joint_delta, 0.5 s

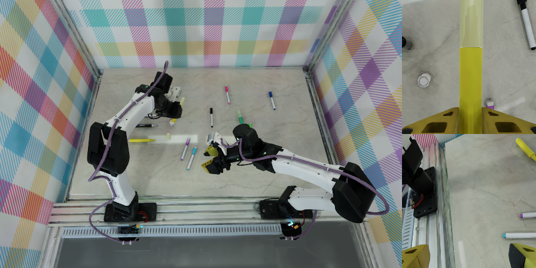R joints 49 67 36 -1 -37 1, 150 9 171, 1 90 -44, 93 -17 -34, 56. L joints -21 102 83 -48 11 -6, 381 128 132, 28 -31 -91, -31 -92 22, 14. Camera -188 32 982, 48 -1 -88, -2 -100 0

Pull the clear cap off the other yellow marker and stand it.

R429670622608353500499 L594315317582682731486
